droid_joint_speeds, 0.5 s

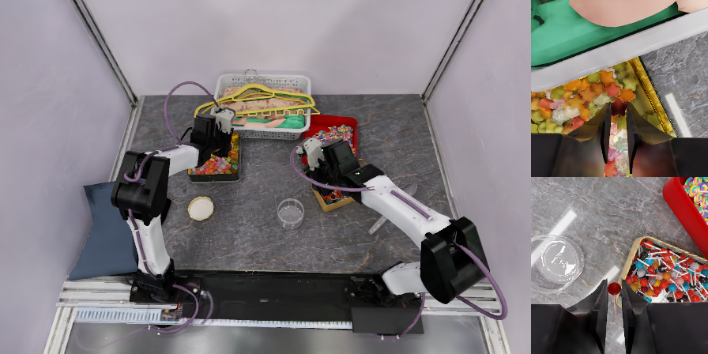R joints 29 78 53 -25 -6 -14, 289 -122 131, 49 43 -76, 70 -71 6, 12. L joints -14 112 66 7 7 7, 478 168 55, 70 -30 -64, -41 -91 -1, 15. Camera -182 -24 989, 50 5 -87, 3 -100 -4

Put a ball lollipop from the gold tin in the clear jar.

[0.52, 0.12, 0.04, 0.07, 0.40, 0.64, 1.00, 0.00, 0.01, 0.01, -0.01, 0.00, 0.00, 1.00]
